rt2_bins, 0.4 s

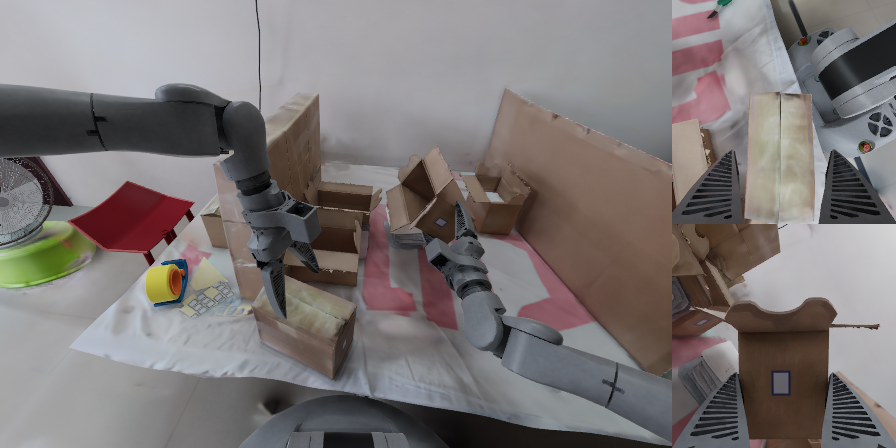R 641 -266 221, 100 -3 0, -2 -51 86, 114. L 408 101 209, -11 -23 -97, -90 44 0, 119. Base. Camera 45 26 669, 79 0 -62, 1 -100 1

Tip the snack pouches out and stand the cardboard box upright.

0 114 134 121 157 128 128 91 128 128 128 128 128 128 3 128 128 128
